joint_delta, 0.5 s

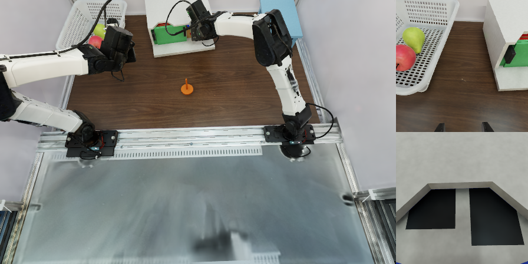R joints 41 136 110 -23 23 26, 502 -55 77, 71 9 -70, 12 -99 0, 22. L joints -44 73 44 -15 -43 -32, 317 255 171, 85 12 -51, 13 -99 -2, 30. Camera -291 -23 746, 39 -1 -92, -3 -100 0

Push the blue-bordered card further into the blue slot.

R479582664416472470499 L500500500500500500501
